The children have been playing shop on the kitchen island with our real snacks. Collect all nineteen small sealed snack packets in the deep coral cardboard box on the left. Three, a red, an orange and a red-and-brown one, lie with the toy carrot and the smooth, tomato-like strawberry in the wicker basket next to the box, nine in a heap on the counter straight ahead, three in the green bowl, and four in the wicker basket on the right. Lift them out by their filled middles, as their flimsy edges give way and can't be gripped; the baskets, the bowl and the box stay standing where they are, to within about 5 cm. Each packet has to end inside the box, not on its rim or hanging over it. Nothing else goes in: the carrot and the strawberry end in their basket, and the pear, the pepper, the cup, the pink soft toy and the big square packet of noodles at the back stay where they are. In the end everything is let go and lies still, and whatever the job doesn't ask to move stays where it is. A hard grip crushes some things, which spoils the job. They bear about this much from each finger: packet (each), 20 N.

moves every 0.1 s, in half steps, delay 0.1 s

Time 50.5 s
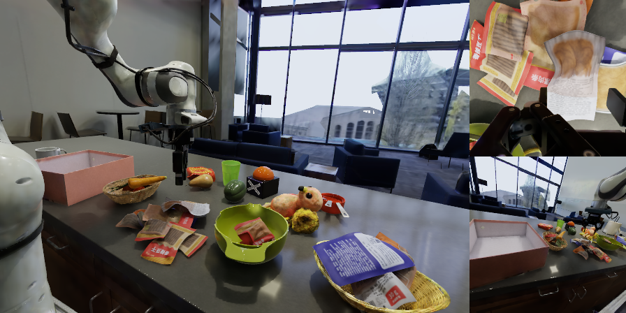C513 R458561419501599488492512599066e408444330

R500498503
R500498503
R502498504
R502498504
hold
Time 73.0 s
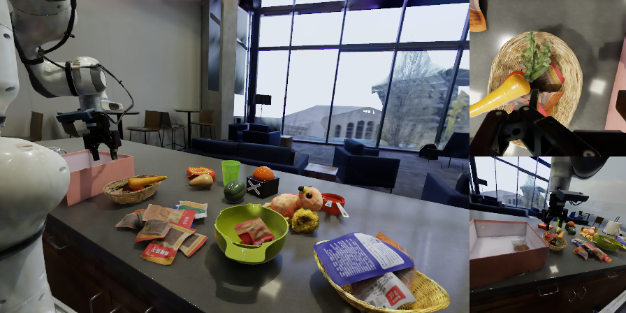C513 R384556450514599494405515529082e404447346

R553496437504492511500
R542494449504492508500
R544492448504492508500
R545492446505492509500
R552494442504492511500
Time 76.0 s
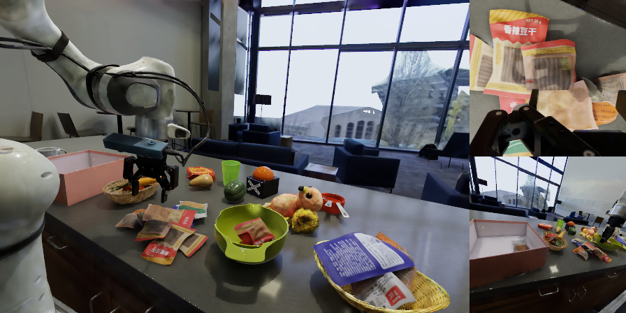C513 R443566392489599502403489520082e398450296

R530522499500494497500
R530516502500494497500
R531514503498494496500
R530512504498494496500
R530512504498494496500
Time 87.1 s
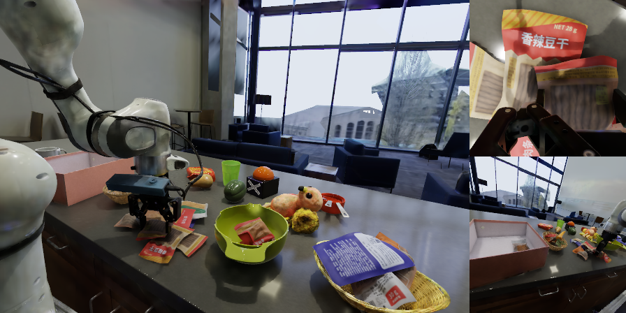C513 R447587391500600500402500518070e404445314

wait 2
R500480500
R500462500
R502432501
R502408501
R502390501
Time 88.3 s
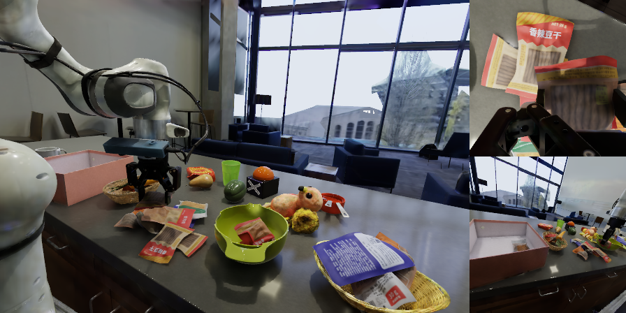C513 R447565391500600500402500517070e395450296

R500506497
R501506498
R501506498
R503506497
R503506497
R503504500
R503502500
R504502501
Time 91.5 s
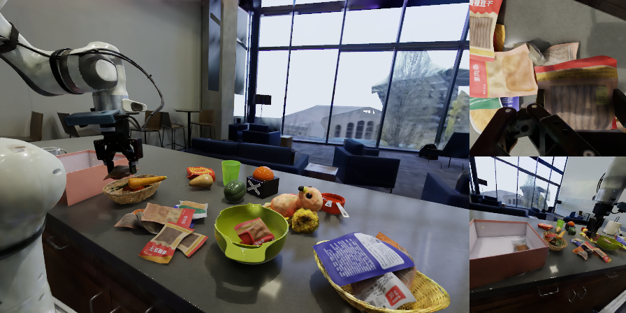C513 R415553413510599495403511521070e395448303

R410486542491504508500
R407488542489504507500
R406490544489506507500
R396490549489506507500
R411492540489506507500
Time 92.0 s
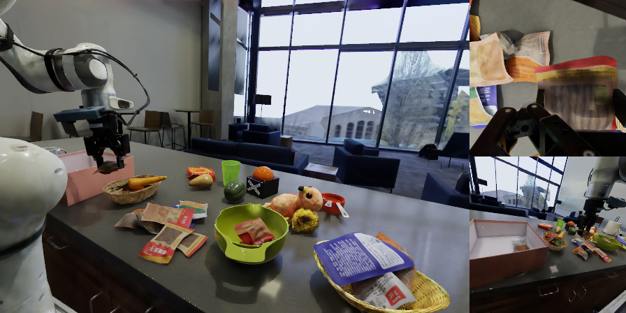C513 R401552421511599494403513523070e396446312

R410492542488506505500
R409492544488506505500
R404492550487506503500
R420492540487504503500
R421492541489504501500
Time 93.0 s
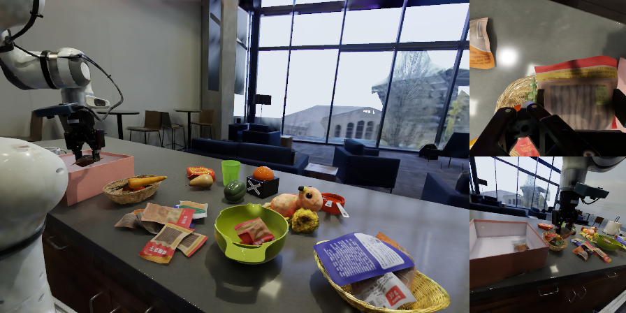C513 R375552436512599488405514526070e400445337

R411492550488504498500
R424494541488504498500
R423494542488504498500
R422496544487506497500
R414494550487506497500
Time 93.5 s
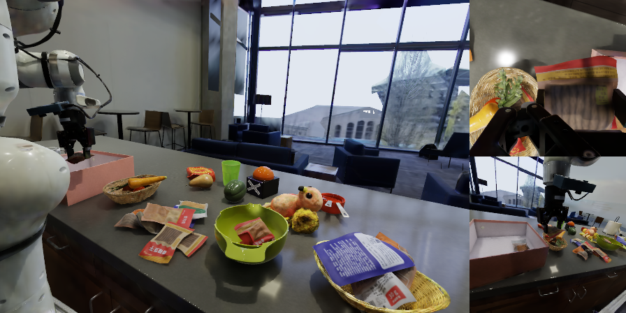C513 R362552444513598486405517527070e402448351

R427496540488504498500
R426508542488504498500
R426520542487504497500
R419530547487506494500
R434526536487504497500
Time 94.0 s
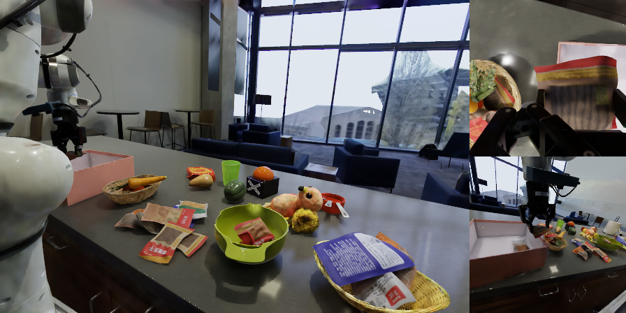C513 R349554452514598484406519528070e402454365

R448548527488506495500
R468566520488506495500
R476582516488506493500
R480566512490504494500
R482572509493502496500
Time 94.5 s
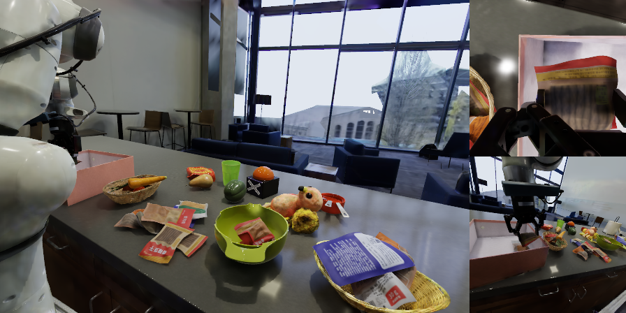C513 R343565455516596479407522530070e400462377

R486572507
R492572506
R495570503
R494550500
R497542497
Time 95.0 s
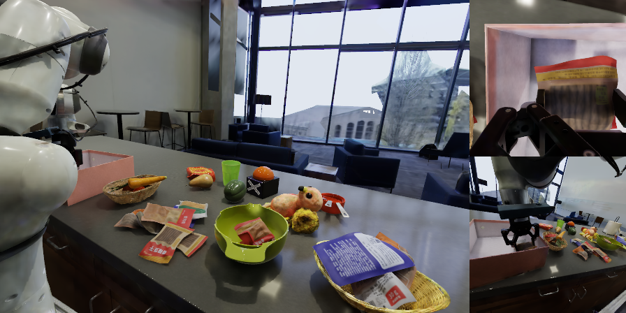C513 R342578457515596477407521529070e399468383

R498536496
R498534496
R500532494
R500530494
R501528493
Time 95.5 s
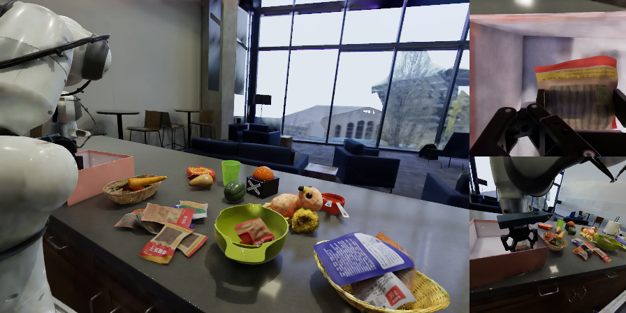C513 R341583457515596477407521529070e398470385

R501528493
R501528493
R501524493
R501518493
R501512493
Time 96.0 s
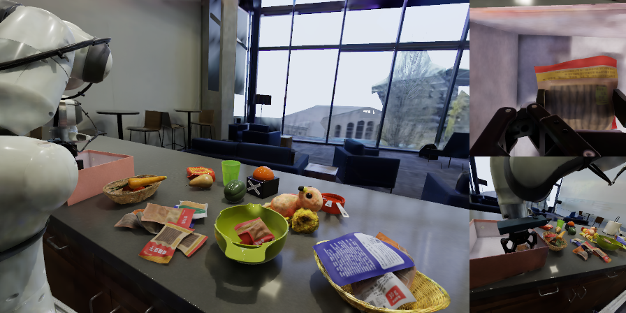C513 R341586457514596477407521529070e398471386

R502508494
R502506494
R502506494
R500502494
R501500496
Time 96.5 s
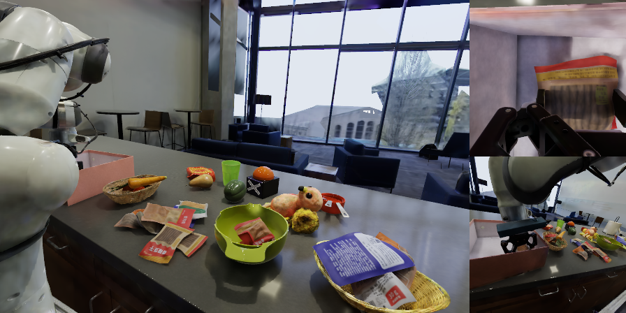C513 R341587457516596477407523530070e397472386

hold
R504496498
R503496500
R501496498
R500496497
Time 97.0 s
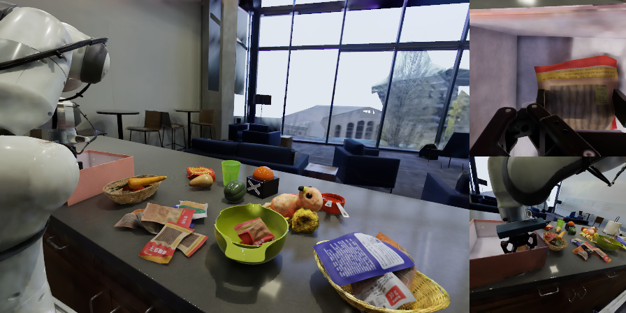C513 R341588457517596477407523530070e397472386

R500496497
R500496497
R500496497
R500498497
R500498497
R501500496
R501500496
R501500496
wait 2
R500498497500500500512
R498496499500500500512
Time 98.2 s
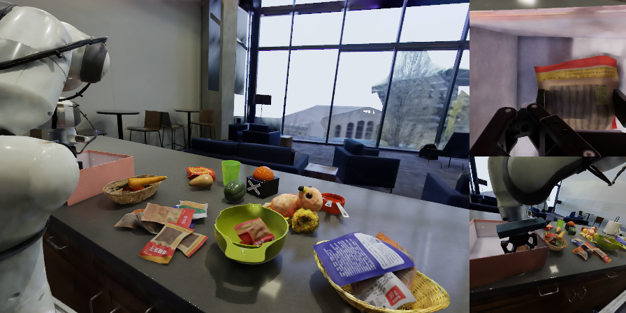C513 R341587456517596477407523530071e397471386

R499488502500500500511
R497480503
R499456502
R500434500
R504400498
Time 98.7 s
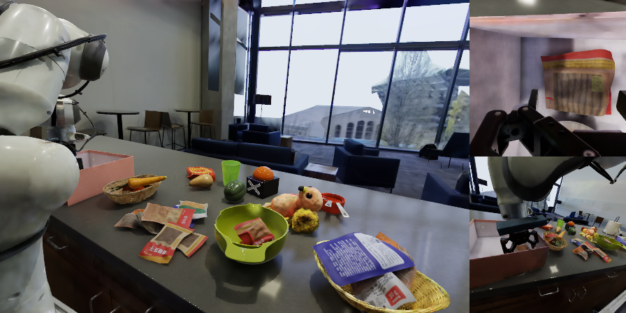C513 R342583456517596477408523531083e397469383

R507374498
R526360488500498503494
R543358476503496505494
R564394465503496505495
R580432452503496505500
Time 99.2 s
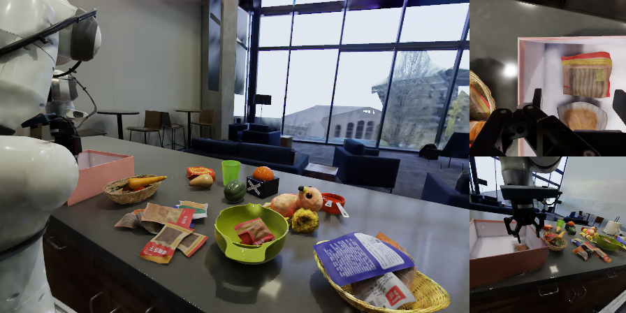C513 R346559454515596478408522531076e399460373

R587464443503496503500
R567486454503496503500
R563498459505496504500
R564504457506494505500
R573508454508494506500
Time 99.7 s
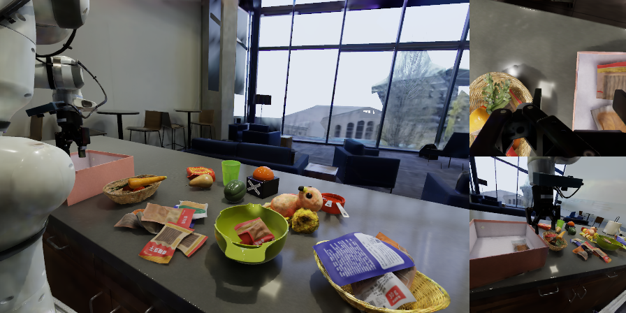C513 R359554445514596478407521531076e402451358

R561506465509494505500
R566502464509496505500
R569500461510496503500
R576500456509494505500
R561500468510494503500
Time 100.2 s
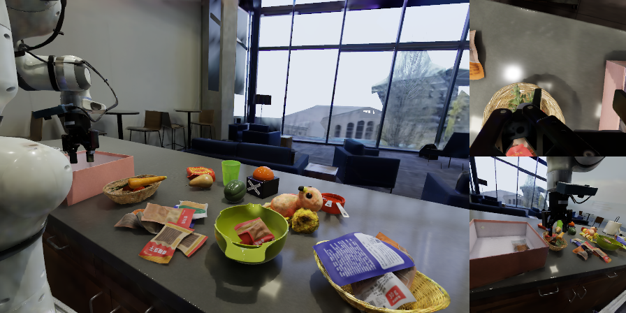C513 R372555436512597479407518531076e402446345

R562498466510494503500
R565498466510494503500
R573500460509494505500
R561498470509494505500
R563498469510494503500
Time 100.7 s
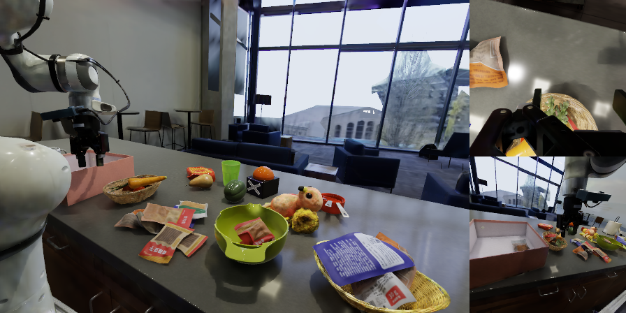C513 R385555428510598481406516531076e401444332

R564498467510494503500
R572498461510494503500
R557498472510494503500
R561498470510494503500
R564498470510492503500
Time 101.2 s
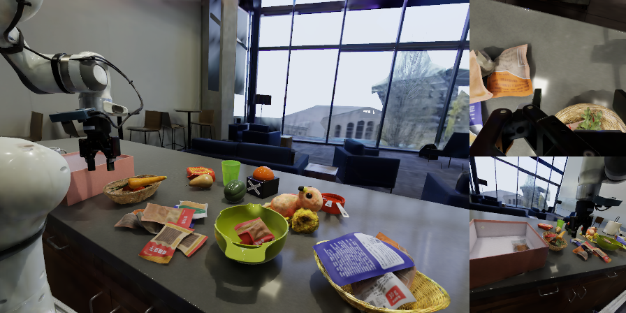C513 R397556420508598483406513531076e400444320

R574498465510492503500
R560496475509494502500
R562496473509494502500
R564496470510492503500
R575496466510492503500
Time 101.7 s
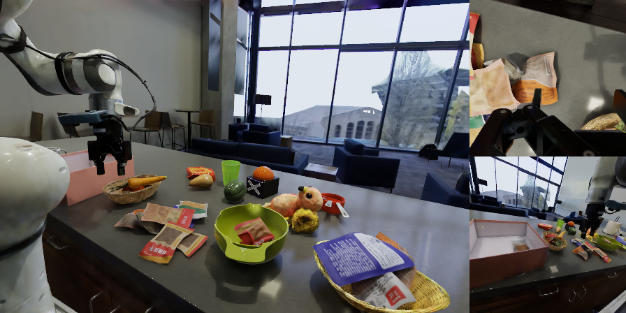C513 R409556411506599485405510531076e399446310

R562496476509494502500
R566496474510494501500
R569496474510492501500
R579496467508492499500
R570494475508492496500
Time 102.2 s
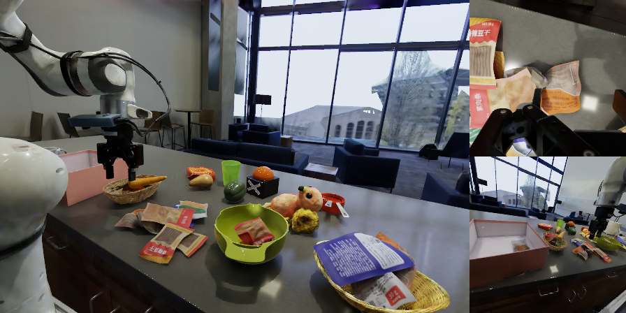C513 R420557403501599488405505531076e398448301

R577494473508492496500
R583494470508492494500
R595494465508492494500
R580494473506492492500
R583498473506492492500
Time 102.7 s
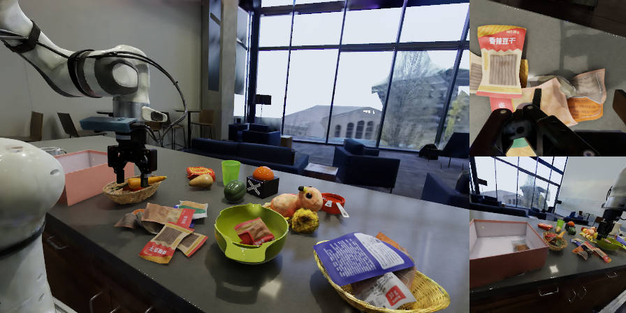C513 R432557396498600491405501531076e396450295

R585504470506492492500
R595510465506492492500
R582508474505492494500
R576524475505492494500
R573540478505492494500
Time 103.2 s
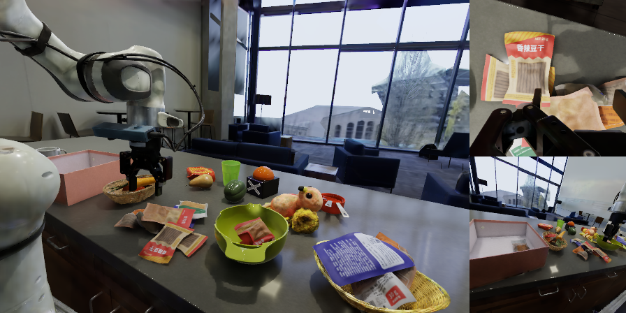C513 R443560389497600494405499530076e395452293

R575552476504492493500
R565546482502494494500
R556546489501494493500
R549542497499494492500
R544540500499492492500
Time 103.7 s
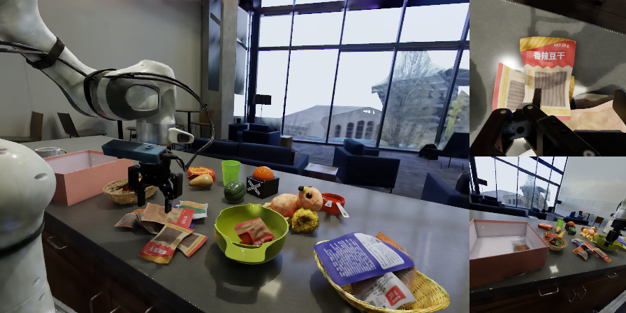C513 R449569384496600497405497530076e395451295

R541534501498492493500
R540528502498492493500
R539522504498494493500
R539520504499494492500
R539518504499492492500
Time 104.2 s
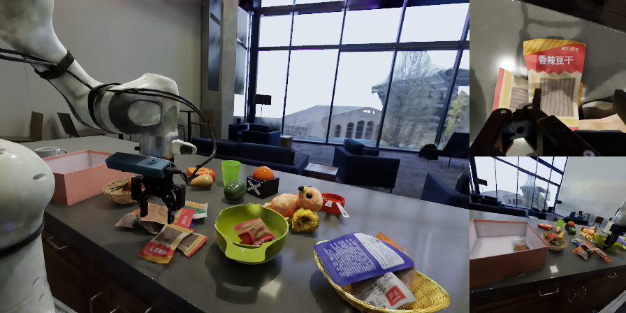C513 R451575383495600497405496530076e398449299

R537518502499492492500
R537516502498492493500
R536510504498494493500
R535506505498494493500
R533500507499494492500
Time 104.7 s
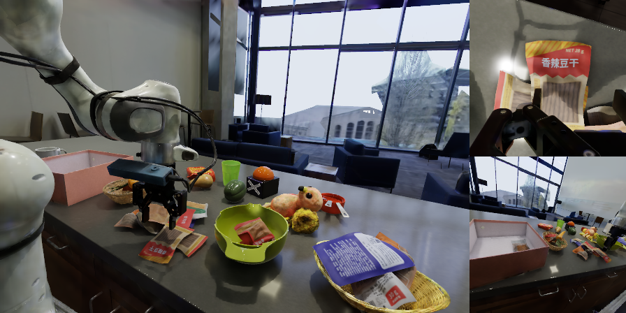C513 R452578383495600497405496530076e399448301

R533498507499492492500
R530498507499492492500
R532498506499492492500
R526498506498494493500
R519498505
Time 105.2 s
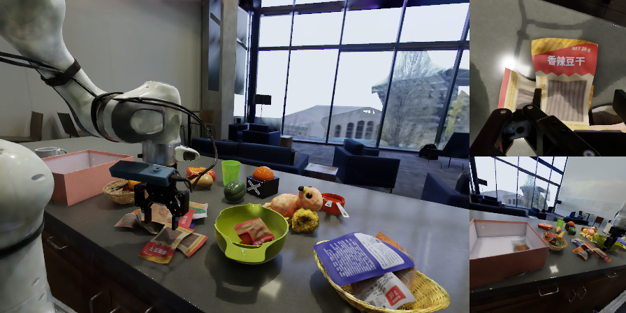C513 R454578383498600498404499528076e400447302

R513496506
R508496506
R505496504
hold
hold
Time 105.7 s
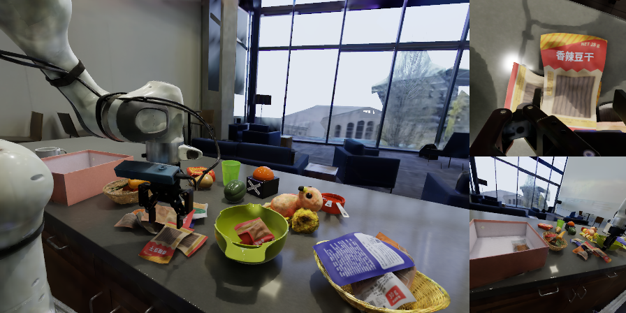C513 R456578384499600497404500527076e401447304

R497500497
R497500497
R497500497
R497500497
R497500497
R497500497
R497500497
R497500497
R497500497
R497500497
R496498499
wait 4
R498504499
R498512499
R498518499
R500522500
R502526501
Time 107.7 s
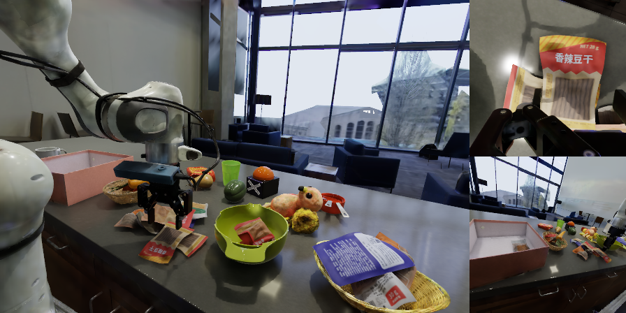C513 R455579383499600496404500526076e401447304

R505524504
R505526504
R506528505
R506530505
R506532505
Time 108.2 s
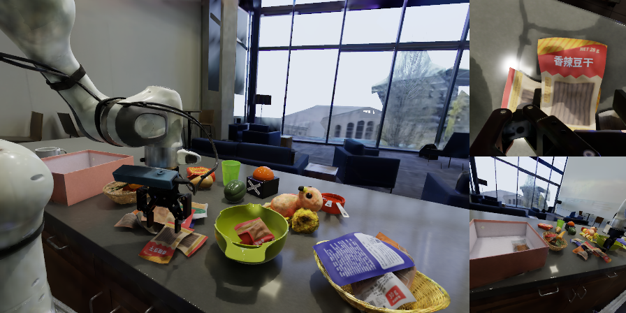C513 R455581383499600496403500526076e402446306

R506532505501504498500
R507534504
R507534504
R506534502
R506532502
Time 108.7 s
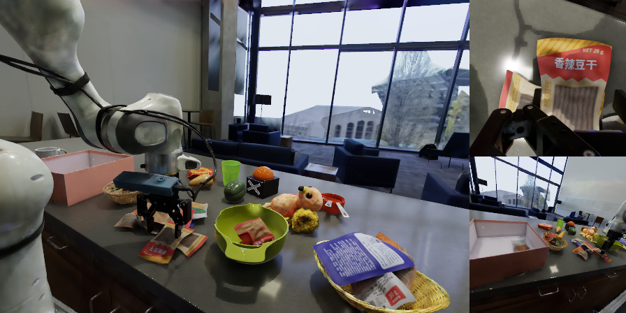C513 R455585383499600496404500526076e404445310

R506530502
R506530502
R506530502
R506532502
R506526502
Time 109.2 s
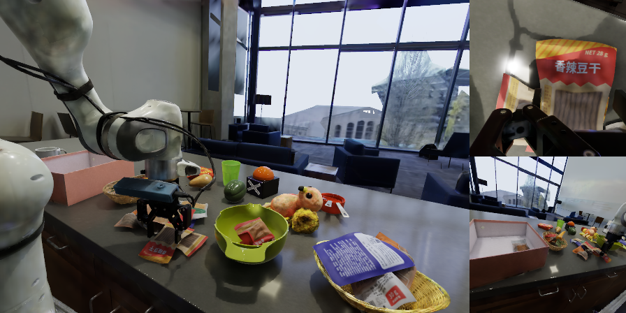C513 R455589383499600496403500526076e406444314

R506522502
R507516504
R507512504
R507510504
R507510504
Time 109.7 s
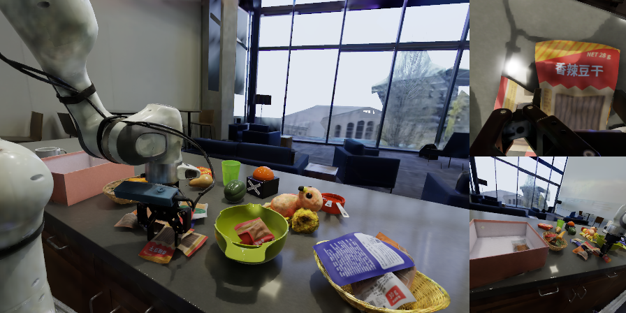C513 R455590383499600496404500526076e408444316

R506510502
R503508500
R501504498
hold
hold
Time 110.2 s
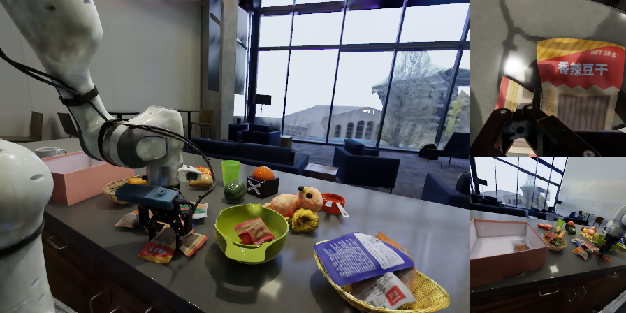C513 R455592383499600496404500528076e409444318

hold
R499498502500500500488
R499496502500500500488
R499496502500500500490
R496500499
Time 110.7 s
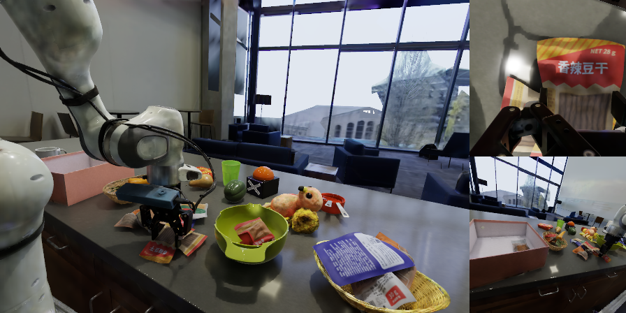C513 R456591383500600497404501528064e409444317

R494502498
R494502498
R494502498
R494502498
R496502499
R496502499
R496500499
R496500499
R496500499
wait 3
R499498502500500500505
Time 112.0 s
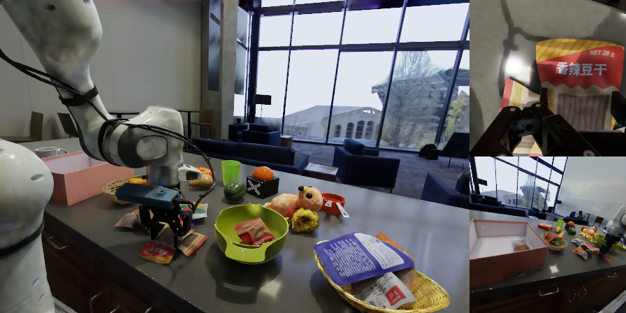C513 R456591383499600496404500528065e409444317

R500496500502500501505
R502496501
R505494504
R506494505503500500494
R505494507503500500494
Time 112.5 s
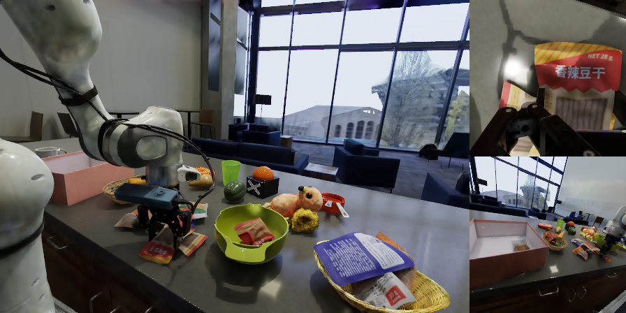C513 R455592382499600495404500528069e409444317

R505494507503500500495
R505496507
R505496507
R506496505
R506496505
R505498504
R503498503
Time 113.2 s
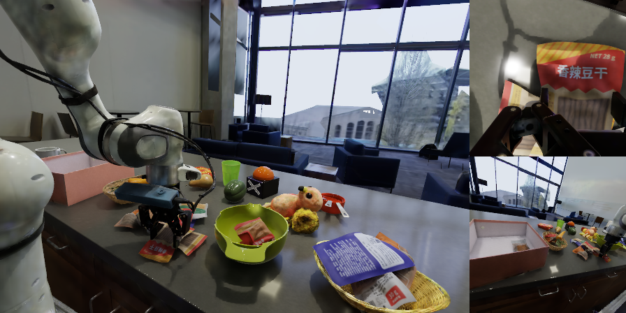C513 R455591383499600496404500528064e408444317

hold
hold
hold
R500502500500500500505
R500500500500500500505
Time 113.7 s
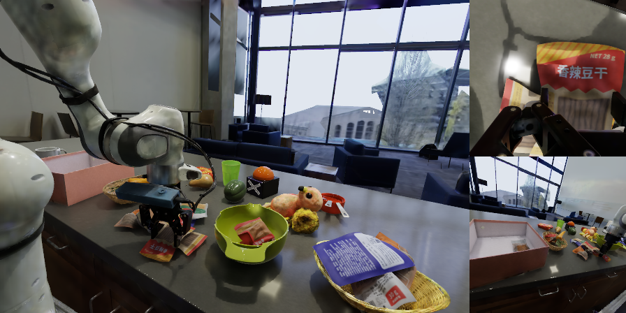C513 R456591383499600496404500528064e408444317

R500502500500500500505
hold
R500502500500500500494
R500500500500500500494
R500500500500500500495
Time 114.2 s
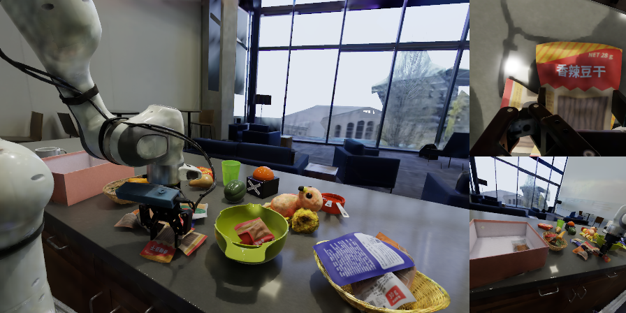C513 R456591383499600496404500528063e408444317

hold
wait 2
R500502500500500500506
R500502500500500500506
R500502500500500500505
hold
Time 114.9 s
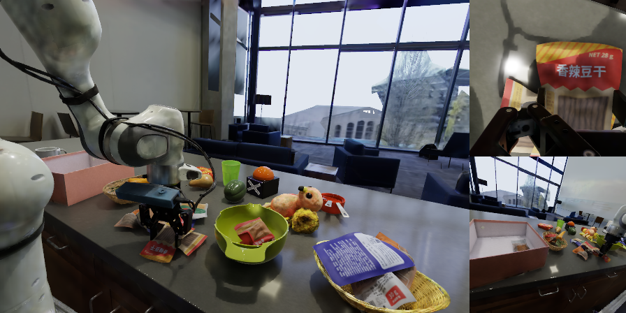C513 R456591383499600497404500528069e408444317

R500502500500500500493
R500502500500500500493
R500502500500500500495
hold
hold
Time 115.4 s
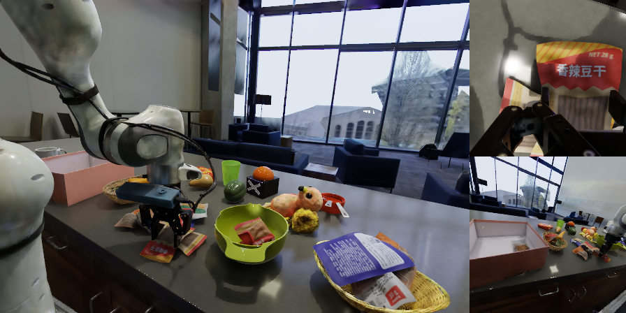C513 R456591383499600497404500528063e409444317

hold
R498502499500500500506
R498500499500500500506
R498502499500500500505
hold
R498500499500500500493
R498500499500500500493
